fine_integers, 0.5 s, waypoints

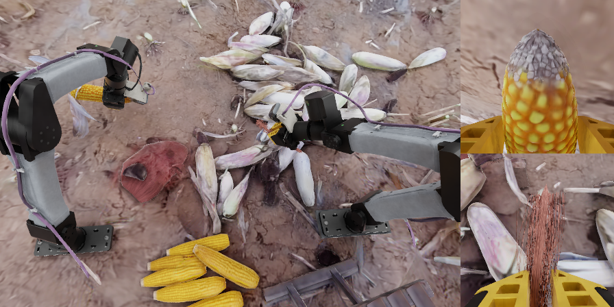R 275 -182 341, 36 65 -67, 88 -48 0, 11. L 454 328 319, 28 38 -88, -96 9 -26, 48. Camera -81 -1 991, 41 -6 -91, -7 -100 4
27487,-18158,34066,-21901,-13011,-9719,1103,45388,32759,31914,-18416,19141,1153,4818

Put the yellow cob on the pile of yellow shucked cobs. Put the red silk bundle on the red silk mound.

26686,-16802,38052,-22010,-12896,-9629,796,43016,30068,39942,-17974,18509,463,536
